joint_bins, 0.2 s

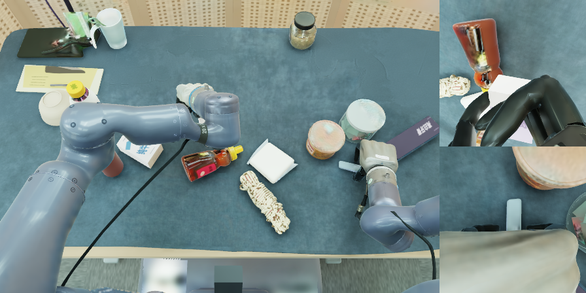R joints 48 -90 -4 -90 -16 71 -30, 396 -320 11, 7 31 -95, 98 -21 0, 37, tips -14 92 121, -25 126 141, -35 75 101, -46 77 80, -64 76 77. L joints -87 -105 -48 -61 -34 80 90, 464 79 107, -17 -25 -95, 91 34 -25, 60, tips 4 84 132, 17 136 147, 28 73 101, 37 82 77, 52 86 66. Camera 16 -3 872, 44 5 -90, 6 -100 -2

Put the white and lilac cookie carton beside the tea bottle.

131 149 128 102 130 133 125 111 128 128 128 128 128 128 128 128 128 128 128 128 128 128 128 144 138 133 116 133 119 133 42 128 128 128 128 128 128 128 128 128 128 128 128 128 128 128
